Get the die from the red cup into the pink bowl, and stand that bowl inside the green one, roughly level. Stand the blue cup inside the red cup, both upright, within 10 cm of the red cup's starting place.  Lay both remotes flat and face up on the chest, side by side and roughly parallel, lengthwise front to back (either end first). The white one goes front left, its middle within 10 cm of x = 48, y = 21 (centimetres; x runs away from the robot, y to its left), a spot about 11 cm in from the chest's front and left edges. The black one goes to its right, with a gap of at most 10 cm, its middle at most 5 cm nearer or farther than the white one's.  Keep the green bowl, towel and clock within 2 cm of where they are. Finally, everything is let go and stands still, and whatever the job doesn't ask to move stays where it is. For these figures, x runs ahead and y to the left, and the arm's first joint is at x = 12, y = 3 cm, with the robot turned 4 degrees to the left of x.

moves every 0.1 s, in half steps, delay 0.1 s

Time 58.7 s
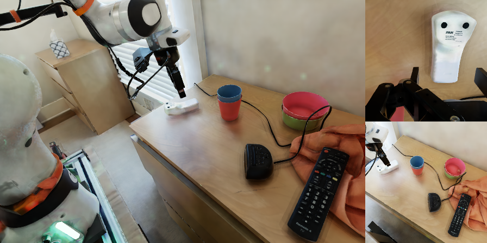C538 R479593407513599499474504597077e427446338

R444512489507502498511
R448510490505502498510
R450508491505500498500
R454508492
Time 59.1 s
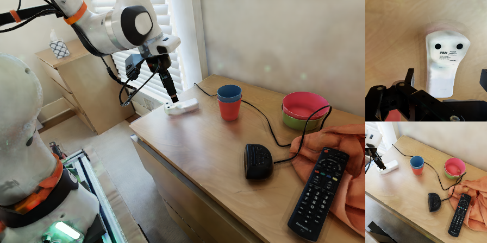C538 R473595407513599501474502597088e426446338

R458506492
R465506492503500497500
R467506493
R467506493
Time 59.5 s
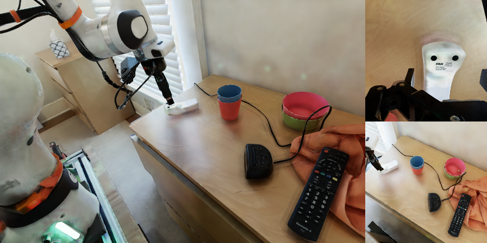C538 R470597407514599502474501596088e425446338

R468508493
R473506493
R479504493
R484502492
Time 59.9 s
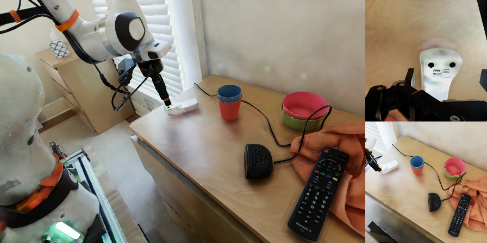C538 R468597407514599503474501596088e425446338

R486502491
R486502491
R486502491
R486502491
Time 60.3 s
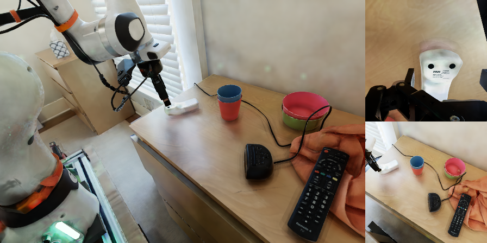C538 R467598407514599503474501596088e425446338

R491498495
R497496497
R501494498
R501494498
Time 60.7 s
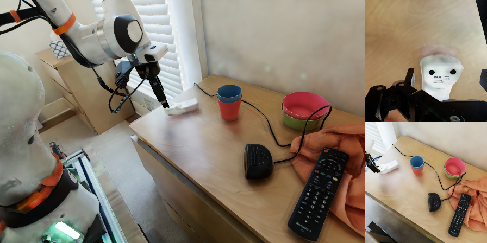C538 R466598406515599503474501597088e424446338

R501494498
R498496499
hold
hold
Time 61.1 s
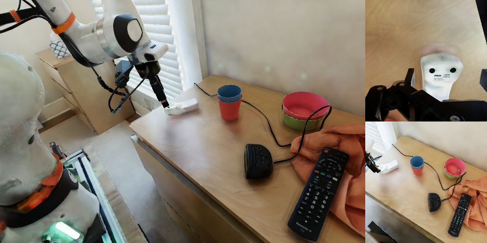C538 R466598406515599504474500597088e424446338

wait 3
R504520499
R509540499501500498500
R511556500
R515570499
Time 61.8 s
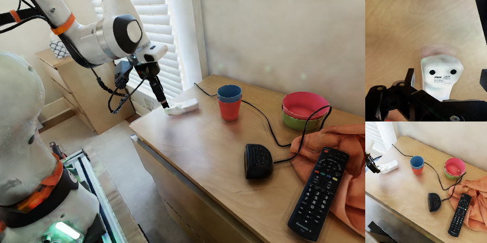C538 R465599406515599504474500596088e425447340

R516574501
R514576503
R512558508
R512540513
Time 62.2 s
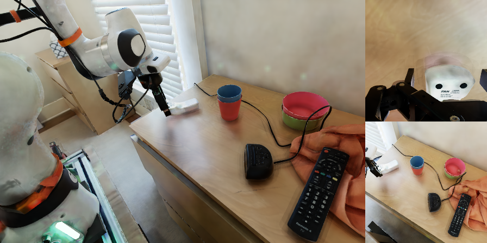C538 R466608404515599504474500597088e425450347

R512526515
R512518515
R511514512
R509514510
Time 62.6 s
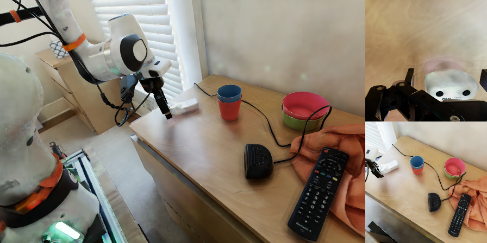C538 R466610405516599504475500597088e426452350

R507512505500500500460
R504508501500500500460
R502504501500498500460
R500498500499498502460
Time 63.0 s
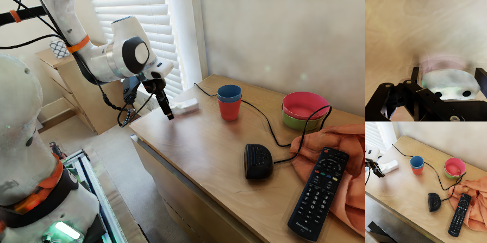C538 R467612406516599504475500597072e426453352

R500496500499500502460
R498496499500500500460
R499496497500500500460
R497496497500500500460
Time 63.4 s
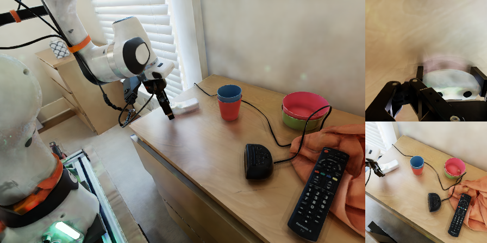C538 R468612406515599504474500597066e427453352

R497496497
R497496497
R497496497
R497496497
R494470494495498509490
R493444489490496516490
R491420484483494530490
R493404483481494538490
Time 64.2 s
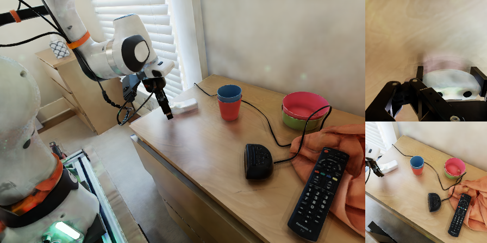C538 R466609405509600500473503596066e428451347

R491402482479492543490
R485408482477490547490
R483422483477490547490
R482432485477490549490
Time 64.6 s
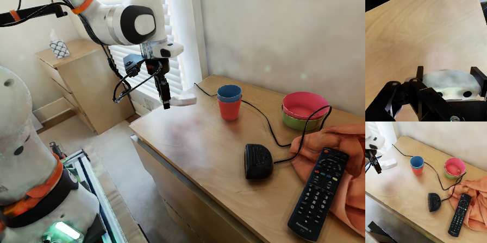C538 R465595401487598488468507594066e429447338

R484442486475490548490
R485450488475490548490
R489458490475490548490
R490468492472492550490
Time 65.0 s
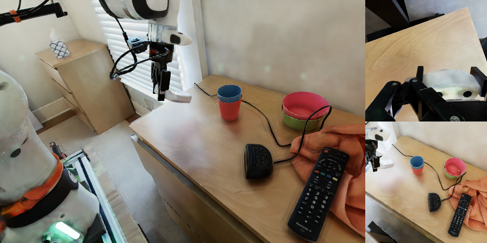C538 R461585397466591475460510591066e431448338

R494476494472492550490
R496482494472492550490
R498486495472492550490
R498490495472492550490
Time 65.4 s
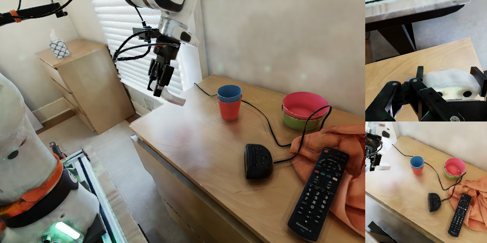C538 R459580394450579463454511588066e436451344

R501496503479496535490
R506504508486498523490
R504504512492500512490
R502500511493502508490
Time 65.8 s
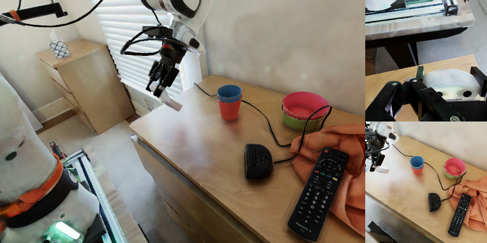C538 R459580392440566455449511585066e441458352

R501496509496502505490
R502496507496502505490
R502498505
hold
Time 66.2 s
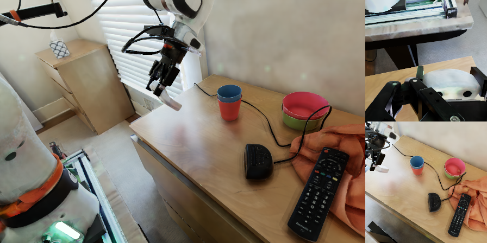C538 R459579393438564454448511585066e443459353

hold
hold
hold
hold
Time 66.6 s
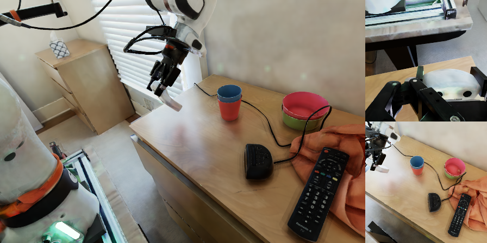C538 R459579394438563454449511585066e444460354

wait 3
R494494492492498512490
R492490487484496526490
R491494484479492537490
R494504485479492543490
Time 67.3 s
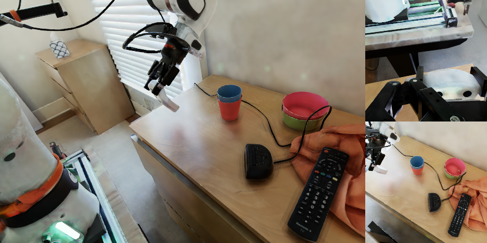C538 R457576391433554449447513584066e446464356

R498512487477490547490
R498516487478488550490
R500514489478488550490
R500512489478488550490
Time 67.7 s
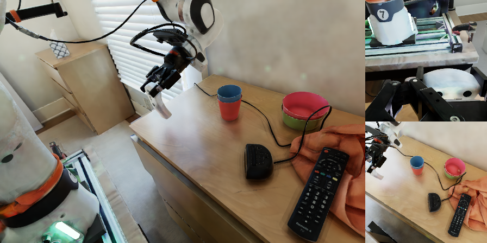C538 R455576388425530441441510580066e453475363

R501510490478488550490
R504510489479488548490
R513524494480488544490
R522538499483488543490
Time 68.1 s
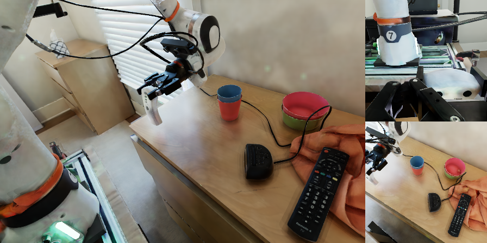C538 R453575386424507436436506577066e458488369

R539558516494490523490
R553572529504492508490
R567576540517492489490
R575568547525492477490
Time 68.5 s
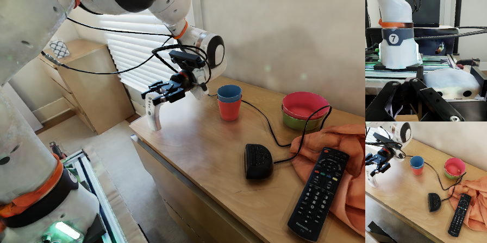C538 R456581389425494435434502575066e463503372

R575576552535494466490
R573586553542494459490
R568596549543494456490
R560598542543494456490
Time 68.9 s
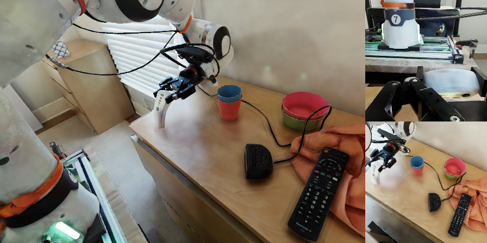C538 R465587396425512435434501575066e464507372

R545584530536492464490
R533576520529492472490
R524568510523492476490
R520564505520492479490
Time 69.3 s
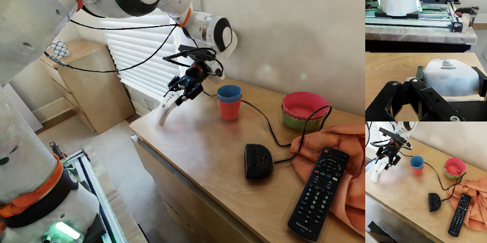C538 R471595402428532438435501576065e464504372

R517556500519490481490
R514548496516490484490
R513542494513490486490
R511540491511490487490
